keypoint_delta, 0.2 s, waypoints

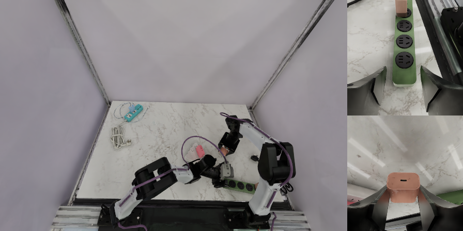R 326 820 373, 0 100 -1, 80 0 -59, 43. L 307 804 205, 95 26 -18, -18 -1 -98, 54. Camera 876, 2 79 62, 100 -3 0

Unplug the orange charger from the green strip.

R477493535538499479458500519 L500500500501500504499500496
